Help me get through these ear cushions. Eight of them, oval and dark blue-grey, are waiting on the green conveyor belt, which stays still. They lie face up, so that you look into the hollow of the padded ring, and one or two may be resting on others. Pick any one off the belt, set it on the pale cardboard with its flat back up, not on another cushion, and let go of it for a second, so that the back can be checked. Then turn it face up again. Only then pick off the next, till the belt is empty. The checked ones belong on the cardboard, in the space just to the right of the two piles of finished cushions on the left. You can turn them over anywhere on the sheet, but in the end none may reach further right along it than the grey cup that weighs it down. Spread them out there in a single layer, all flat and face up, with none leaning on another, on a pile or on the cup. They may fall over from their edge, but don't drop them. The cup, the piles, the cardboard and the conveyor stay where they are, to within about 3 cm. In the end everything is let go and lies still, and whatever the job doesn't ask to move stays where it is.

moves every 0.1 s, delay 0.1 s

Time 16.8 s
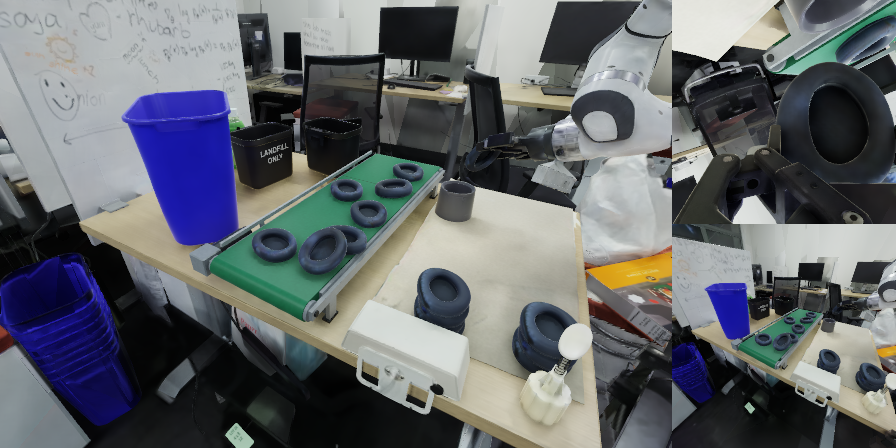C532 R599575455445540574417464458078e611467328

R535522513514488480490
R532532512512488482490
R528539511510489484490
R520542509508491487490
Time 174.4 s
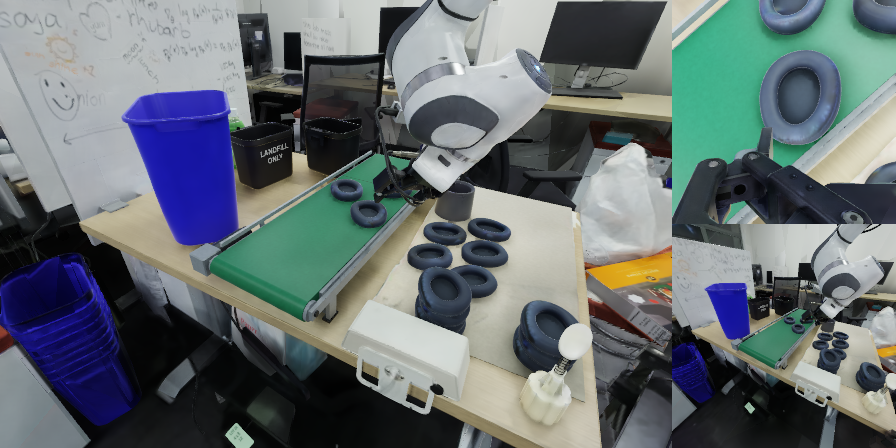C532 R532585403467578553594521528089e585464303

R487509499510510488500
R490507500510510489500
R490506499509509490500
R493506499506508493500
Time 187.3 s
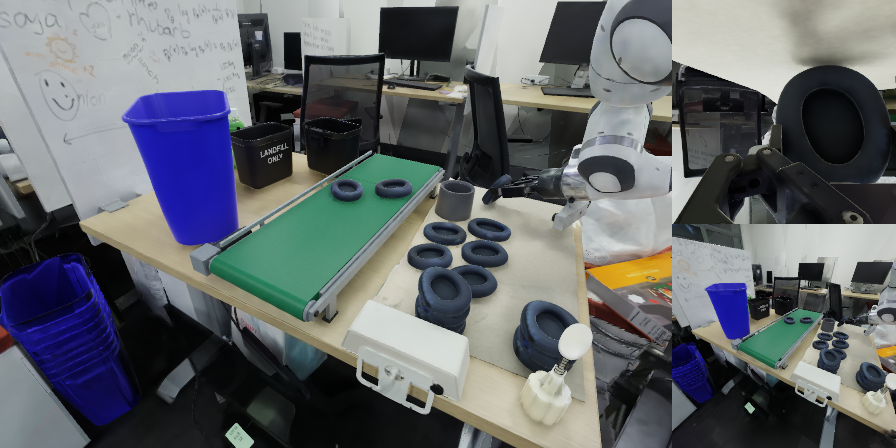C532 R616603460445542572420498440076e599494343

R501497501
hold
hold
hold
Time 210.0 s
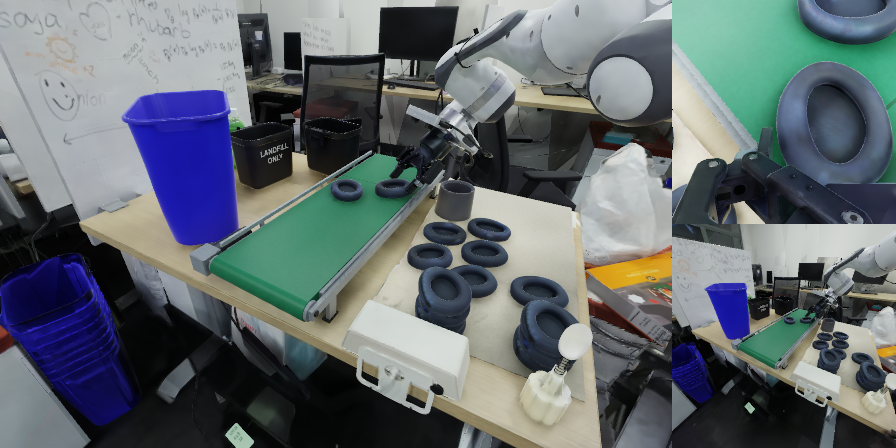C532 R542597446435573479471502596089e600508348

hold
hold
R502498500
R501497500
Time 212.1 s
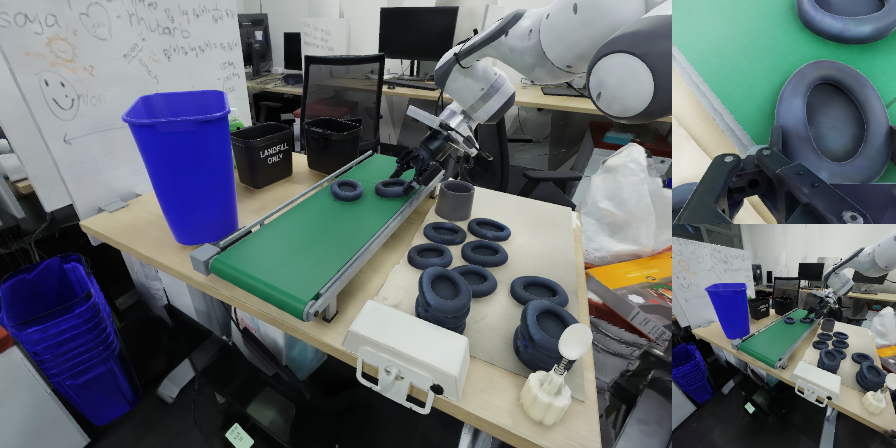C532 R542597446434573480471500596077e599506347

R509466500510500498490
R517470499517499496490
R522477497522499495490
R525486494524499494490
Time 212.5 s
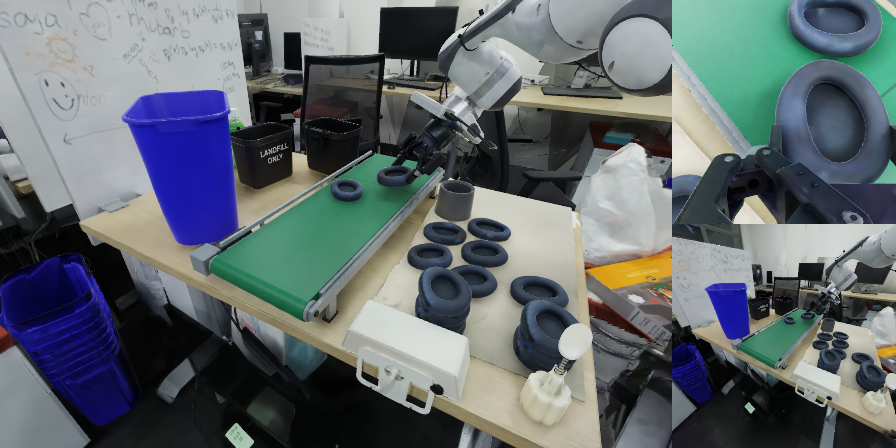C532 R544589448435575489470489595077e598498343

R527491492525498493490
R527492492526498494490
R527491494527498494490
R528490495527497494490
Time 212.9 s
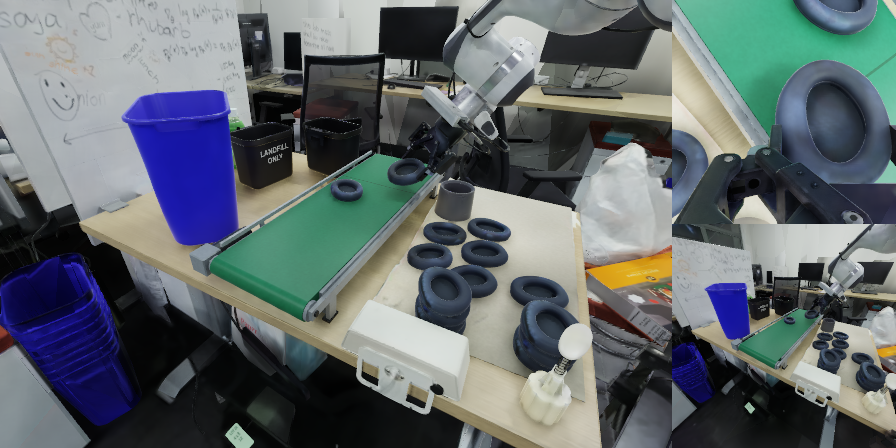C532 R551586449441580508466466588077e595484335

R529488496526496494490
R528487497526496493490
R528486499527495493490
R527485501527495493490
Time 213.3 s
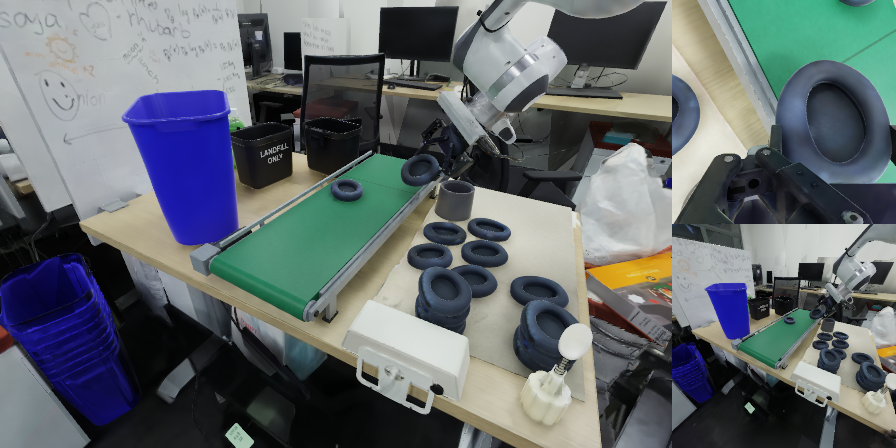C532 R560585448445579527460446574077e595476328

R526485502526494492490
R526484503526494491490
R526484505526493491490
R527484506526492490490
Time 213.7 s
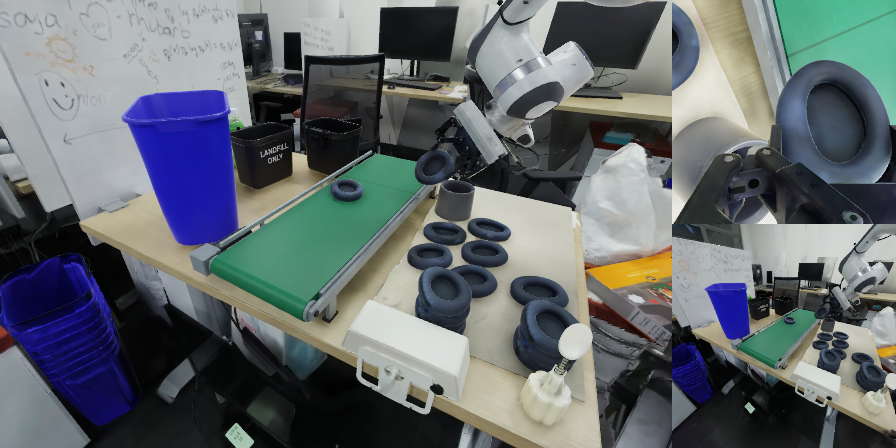C532 R568582448450574545451433555077e597471324

R528484508525492490490
R530485510525492489490
R531485512525492488490
R532486513525491487490
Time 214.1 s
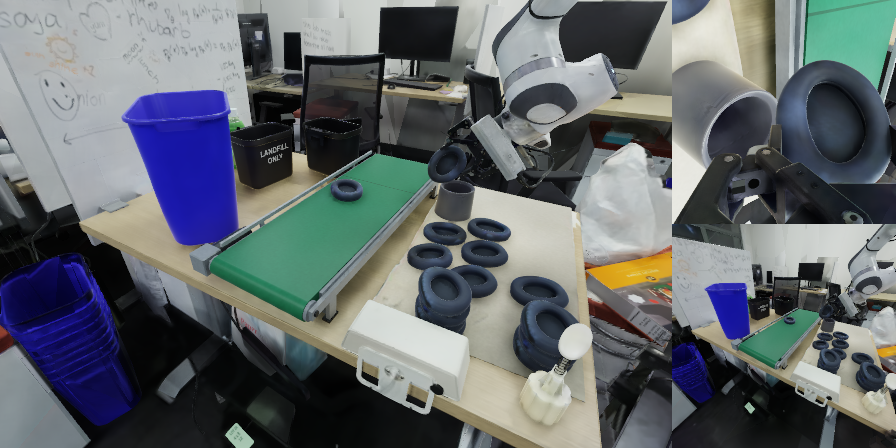C532 R576580449452566558440427533077e599468322

R532487514524491487490
R531487515524489487490
R531487515524488487490
R531487516523488486490
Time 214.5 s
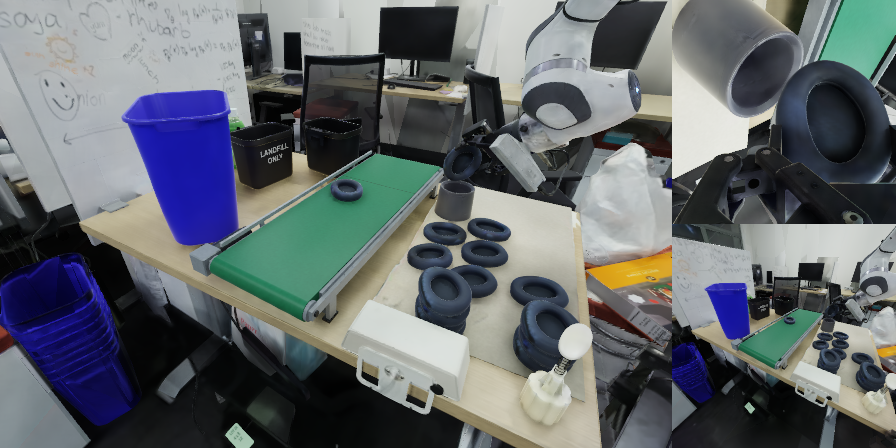C532 R586579450456558568427432511077e600467322

R531487517523488485490
R531488518522487485490
R531489519522486484490
R533494521521486484490
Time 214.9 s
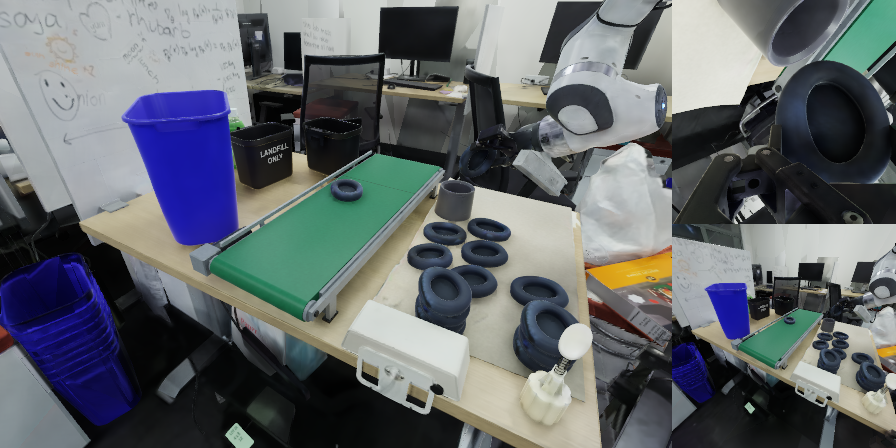C532 R596577452455550574418444488077e602467323

R534499522521486483490
R534511523519485483490
R533521524518485483490
R531531525517484484490
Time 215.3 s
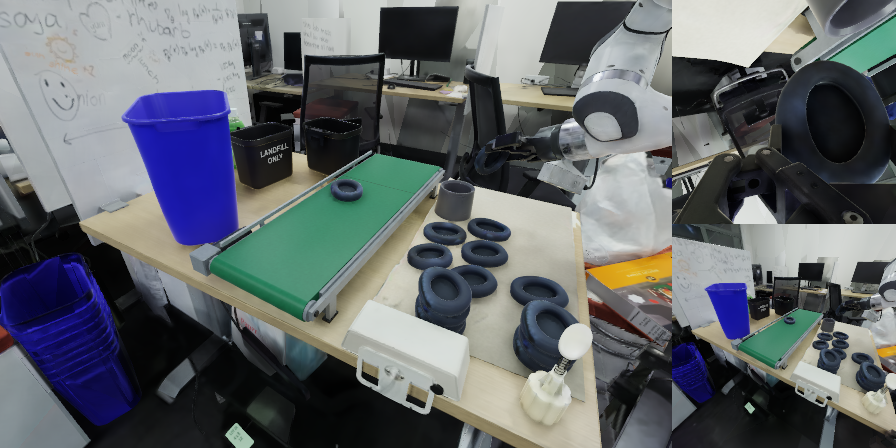C532 R606577454452544576413462467077e604469326

R530536526515484484490
R524539527513486487490
R518538526510488489490
R511534524508490491490
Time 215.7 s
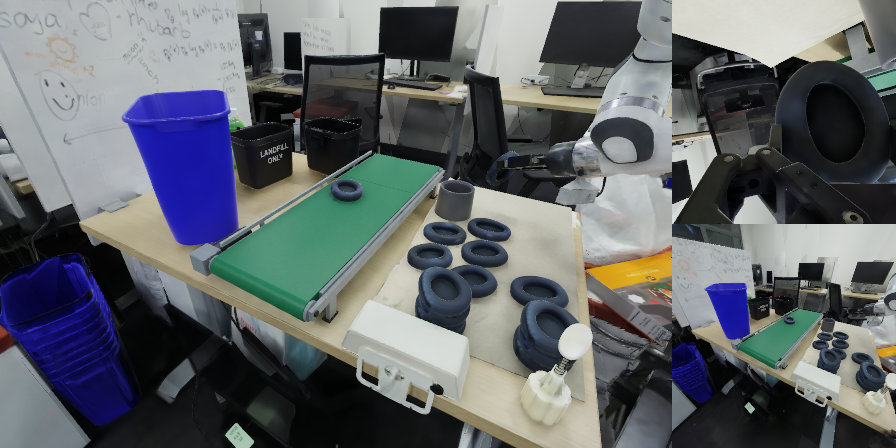C532 R615587456448541575415479452077e605477334

R505529523506493494490
R501523521504495497490
R500519520504497498490
R500515519504498499490
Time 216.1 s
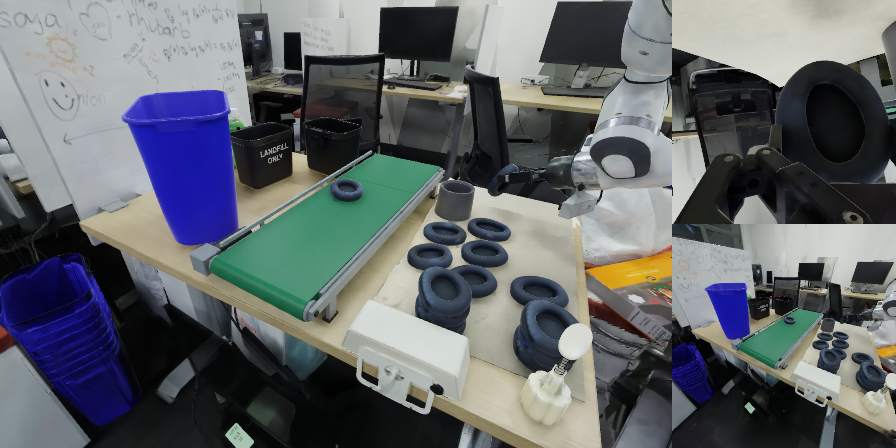C532 R617595457446542573416486447077e605484339

R500513518504498500490
R500512517503498500490
R500511517503498501490
R500511517503498501490
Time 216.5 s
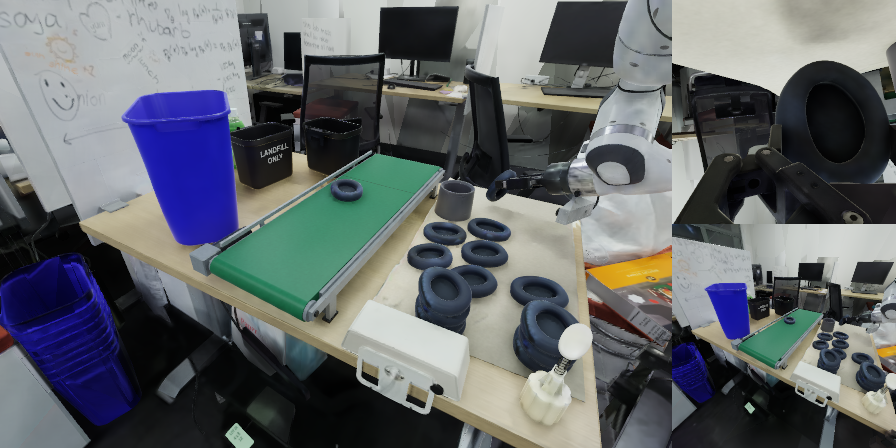C532 R617599457446543573417486447077e605487341

R500509517504498501490
R500507516504499500490
R500504516504499500490
R499502516503499500490
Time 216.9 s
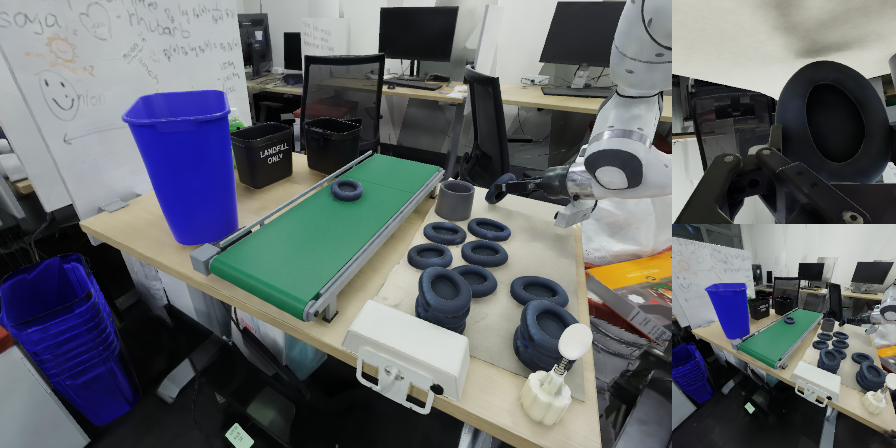C532 R617601458446542573417486446077e605489342

R499501516503499501490
R500501516503499501490
R500502514503499500490
R500501510
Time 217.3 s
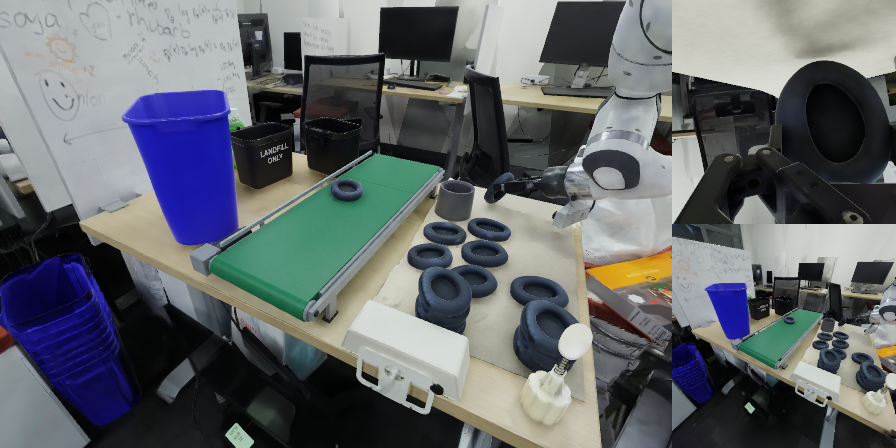C532 R617602459446541573417487446077e605490343

R499501506
R499499503
R499498501
R499498499
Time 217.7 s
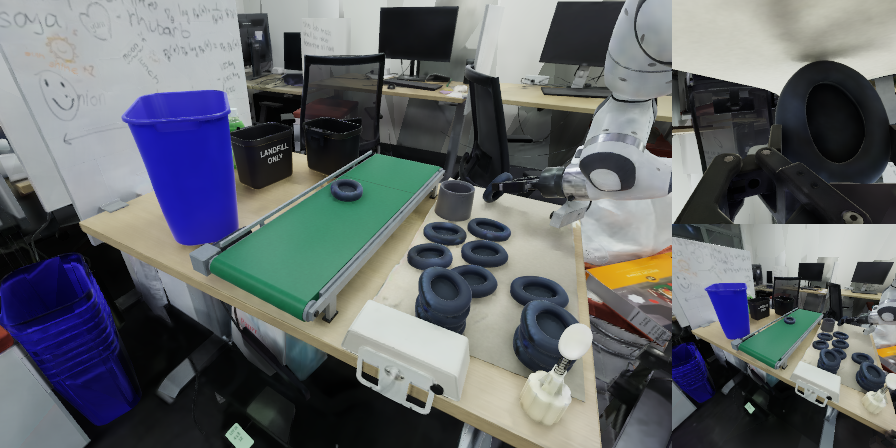C532 R617602462445540574417488445077e606492344

R500498498
R500499498
R500499498
R500499498
R500499498
R500499498
R500499498
R500499498
R500499498
R500499498
R500499498
R500498499
R499498499
R499498499
R499498499
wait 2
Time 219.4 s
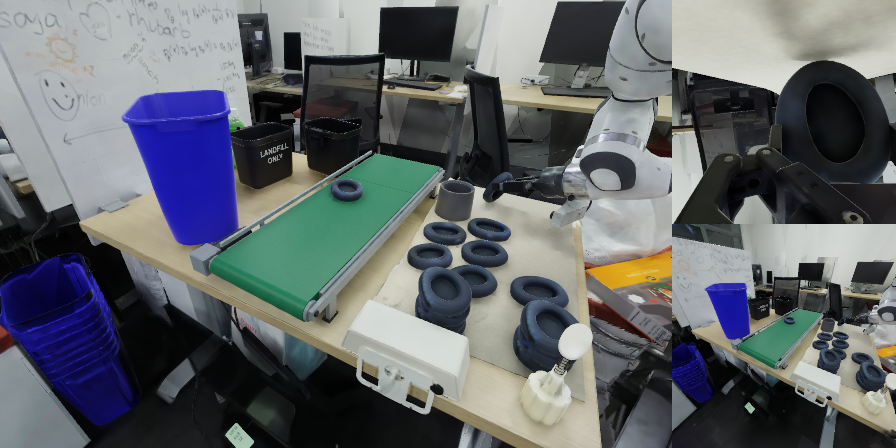C532 R617602462446540574417488445077e606491344

hold
R499500500500499500514
R499500500500499500513
R499500500499499500513
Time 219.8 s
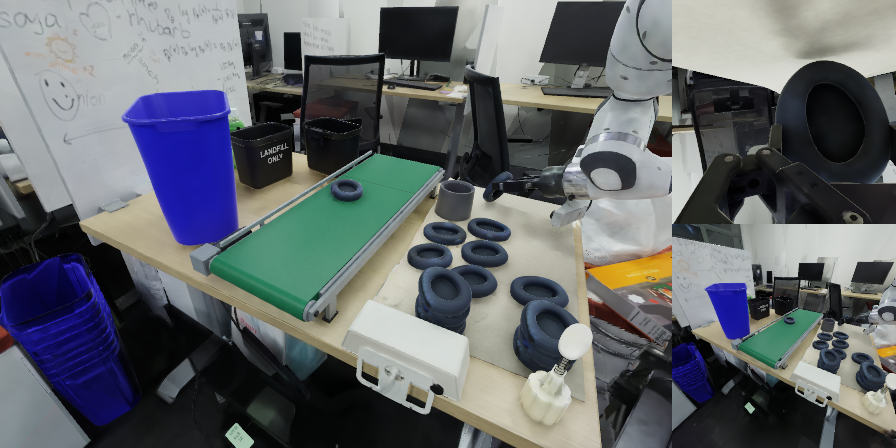C532 R617602462445540574417488445080e606491344

R500501500499500500505
R507497488497500496500
R515494476494499491500
R520493467492499488500
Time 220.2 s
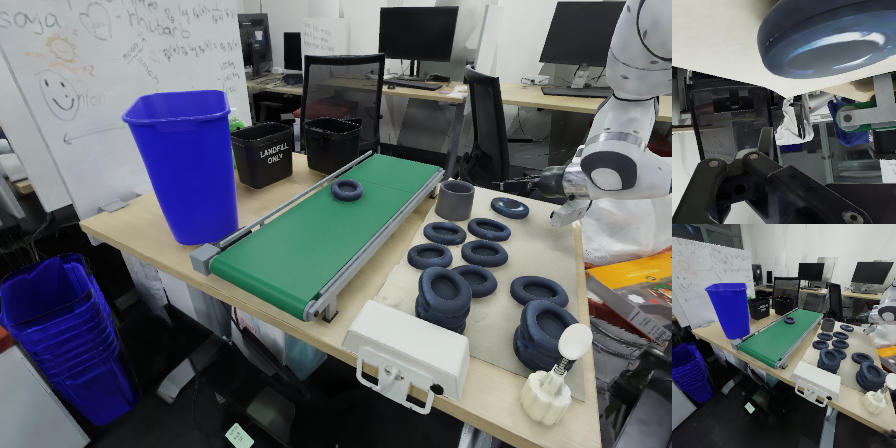C532 R618602460445541573417488445089e606490343

R522491466492500487500
R519491469493501488500
R513495477495500491500
R511498480495500492500
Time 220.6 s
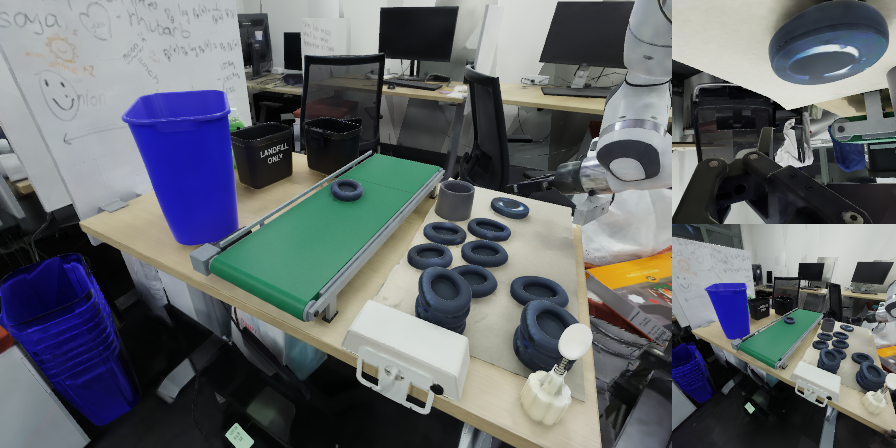C532 R623599452450550570417493445089e605484339

R511500483495500492500
R512501485495500492500
R511500487496500493500
R511499489497500493500
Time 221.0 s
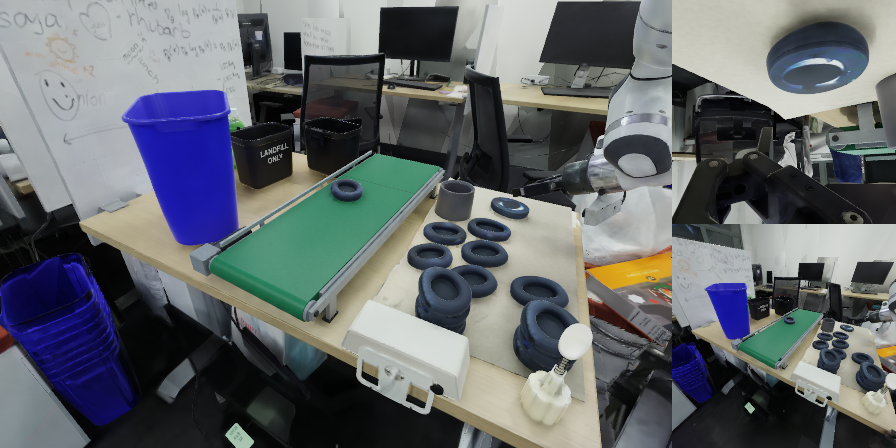C532 R625600447452555568417496445089e604480337

R511499490497500494500
R511499491497500494500
R510499491497500494500
R509499494497500494500
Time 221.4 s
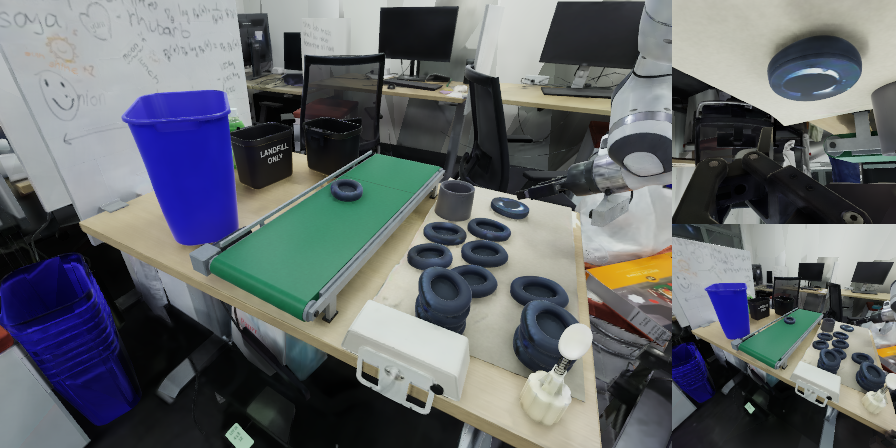C532 R626600444454558567417497445089e604479335

R507498496498501495500
R506498499498501496500
R506498500499501497500
R506498500499500497500
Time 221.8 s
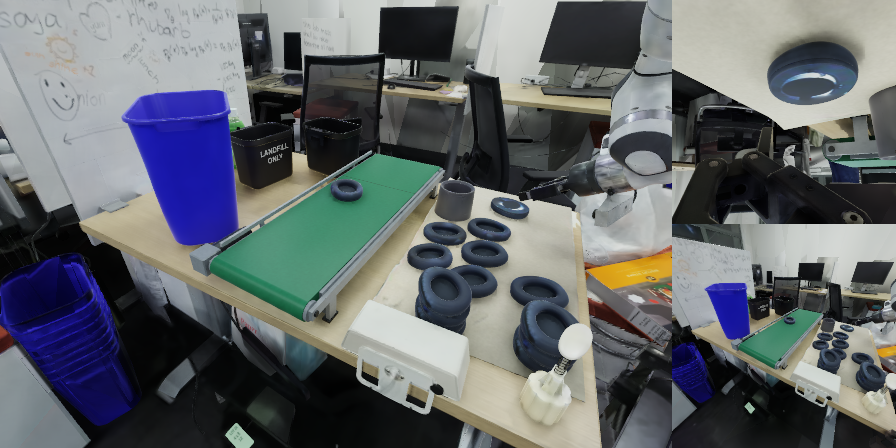C532 R627600443455560566417498445089e604478335

R507499501499500497500
R505499501499500497500
R503499501
hold
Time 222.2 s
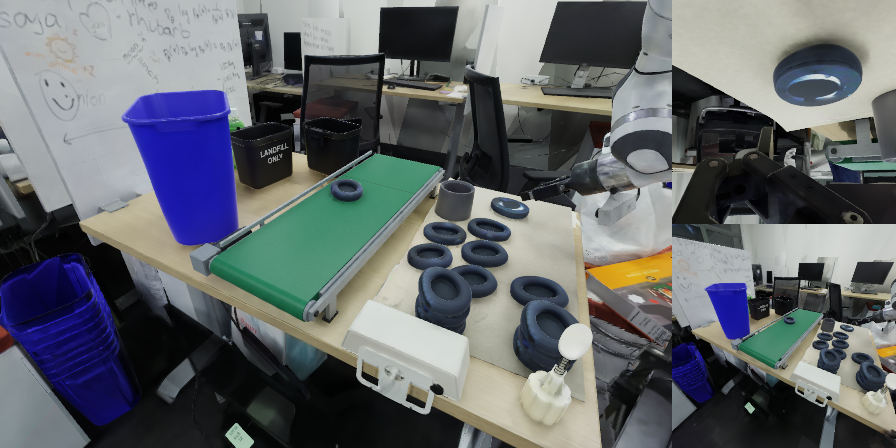C532 R628600443456561566417500445089e603478334

hold
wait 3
R500513503499502501500
R500526504499504500500
R500526504499504500500
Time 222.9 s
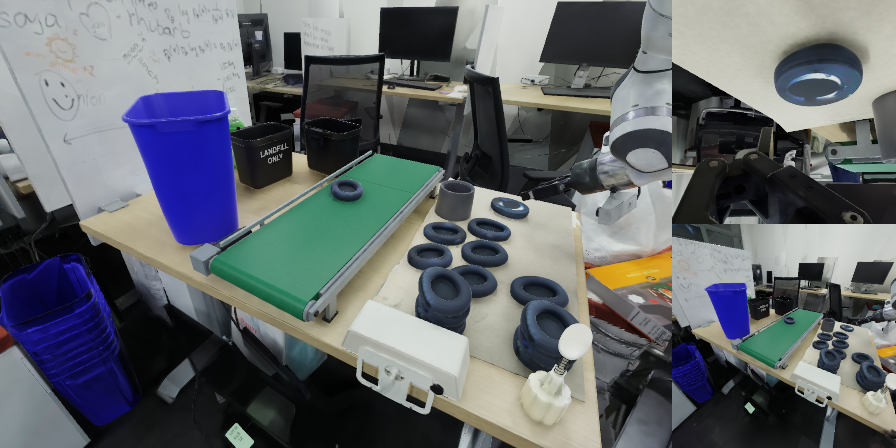C532 R628600443457562566417501445089e603478334

R498532508500505501500
R499533512501506500500
R499533515501506500500
R501527514501505500500
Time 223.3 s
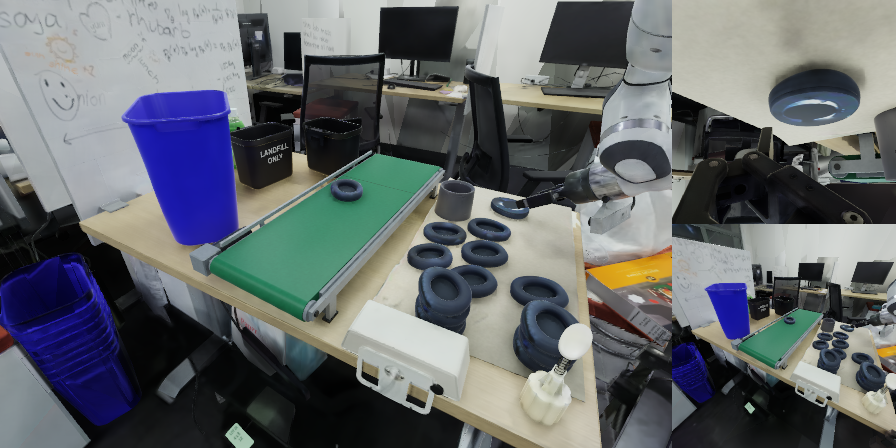C532 R627606443459562567414499448089e601481336

R501523515502503500500
R502520515502503500500
R502518515502502500500
R501517515
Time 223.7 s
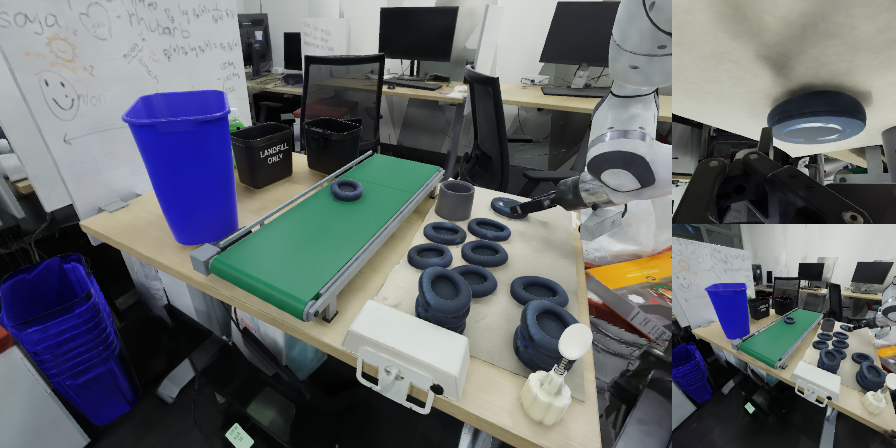C532 R626611444461563567413499450089e600485338

R502515513
R501514513
R501514514
R500514514502503500500
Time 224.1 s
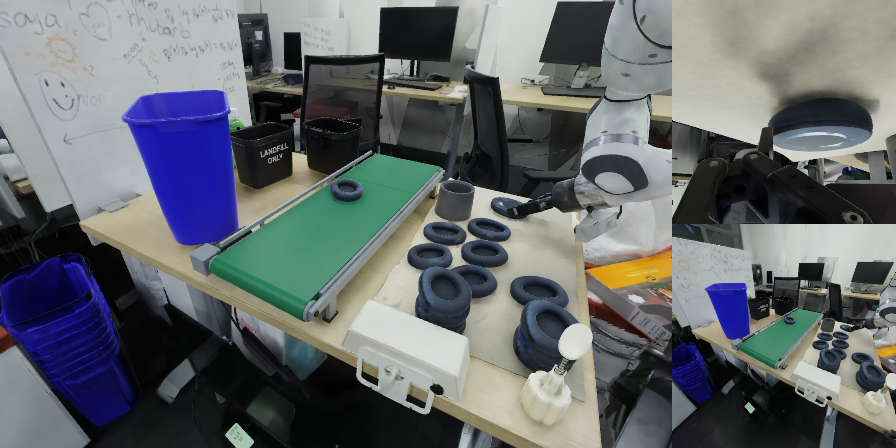C532 R625613446461563567414500450089e599488339

R501513513501503501500
R502512510
R503510509
R504509508
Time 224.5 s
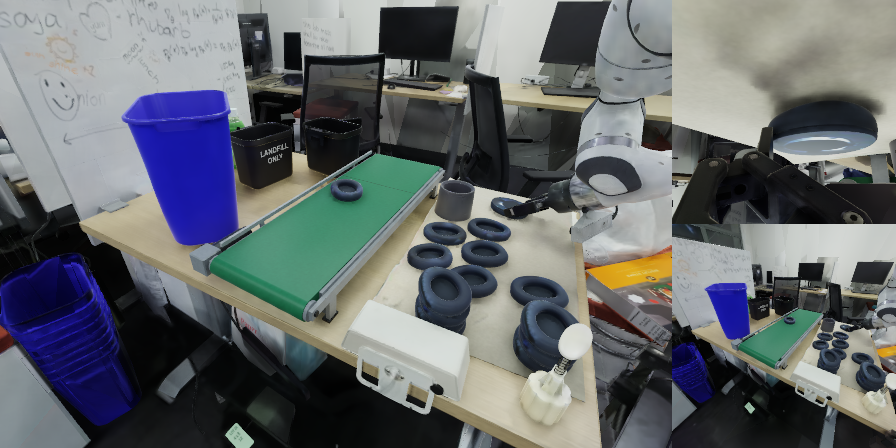C532 R624614448461563567414500450089e599489340

R503509507
R503509507
R502508506
R502506504
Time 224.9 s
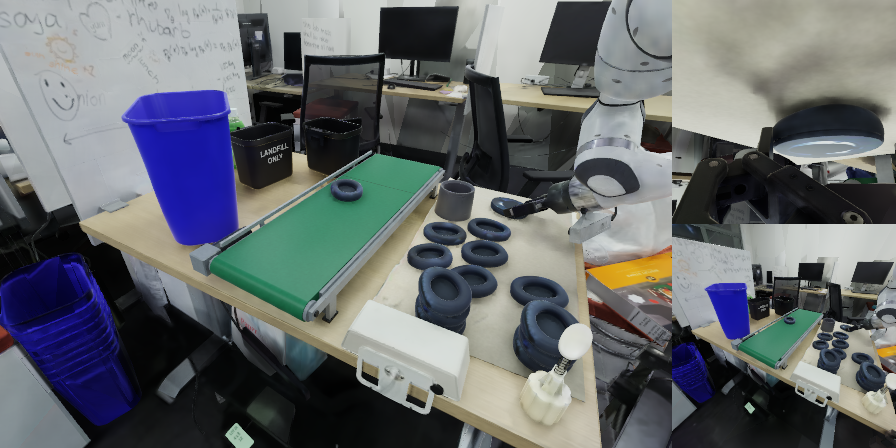C532 R625615449462562568413500451089e600490341

R501503503
hold
hold
R499498499
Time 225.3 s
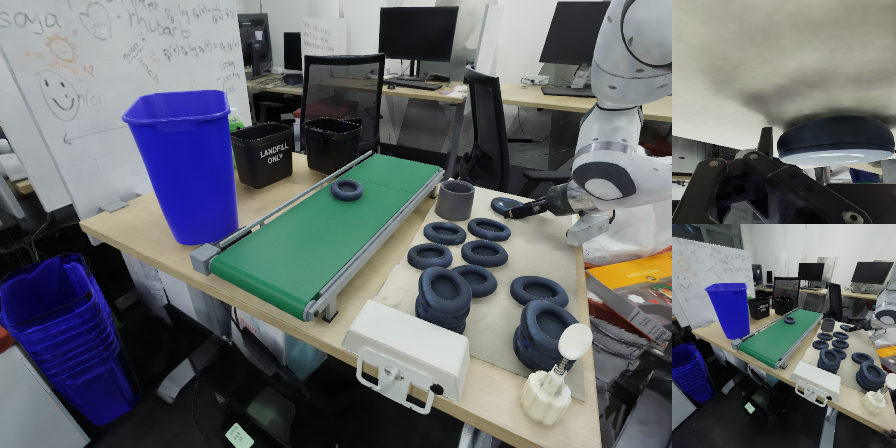C532 R625617450462562569412500452089e600492342

R500498499
R500499499
R500499498
R500498499
R500498499
R500498499
R499498499
R499498499
R499498499
R499498499
R499498499
R499499498
R500499498
R500499498
R500500498
R500500498500500500466
R500500498500499500466
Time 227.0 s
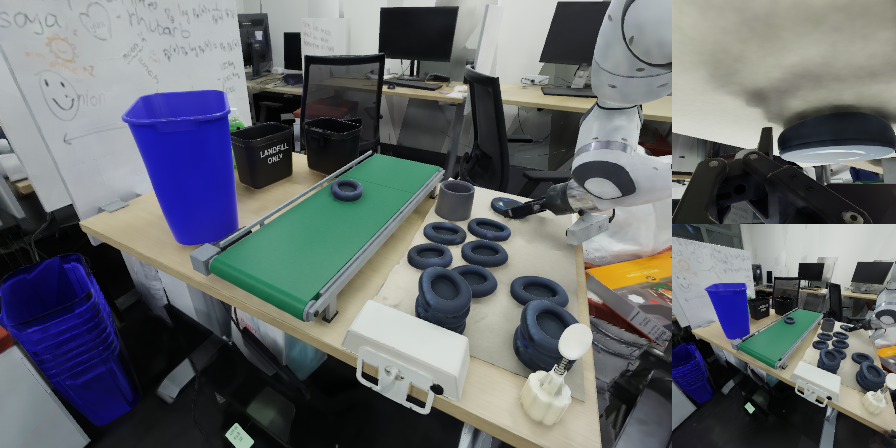C532 R625616450462562569412500452088e600491342

R499500498500499500469
R499500499500499500477
R499492499500499499479
R499484499500499499479
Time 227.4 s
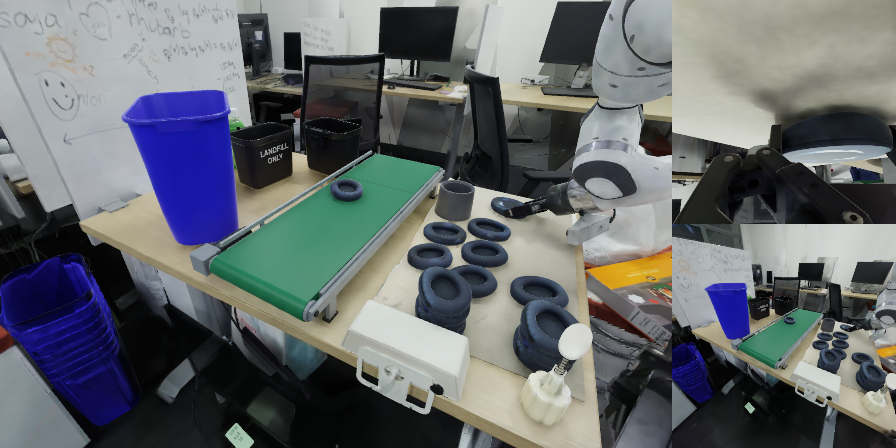C532 R625616450462562569412500452077e600491341

R498474496497502501479
R498465492494505503490
R497469486489511506490
R495476481486515508490
